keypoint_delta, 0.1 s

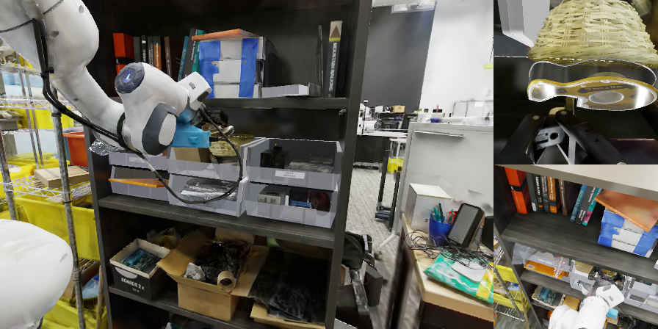R -101 50 783, 36 30 88, -93 3 37, 68. Camera 473, 0 23 97, 100 -1 0

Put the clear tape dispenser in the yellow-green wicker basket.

R506499524459496520533492489
